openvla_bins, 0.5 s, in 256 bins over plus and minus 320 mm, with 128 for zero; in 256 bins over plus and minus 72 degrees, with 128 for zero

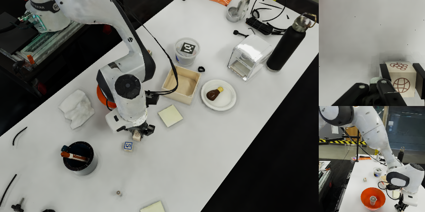R -83 107 930, 0 47 88, 97 23 -12, 30. Camera 903, 1 -46 -89

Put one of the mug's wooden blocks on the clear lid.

149 84 126 128 122 116 0
